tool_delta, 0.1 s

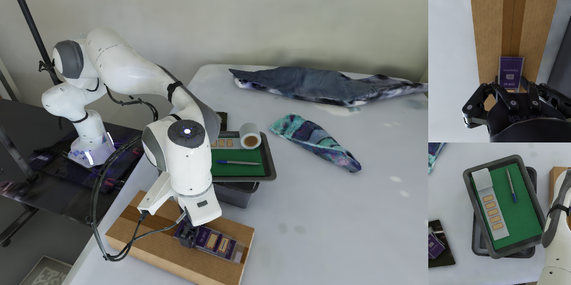R -44 617 362, 0 100 0, 35 0 94, 62. Camera 714, 0 64 77, 100 0 0

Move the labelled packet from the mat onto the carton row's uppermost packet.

R500499501501501500499
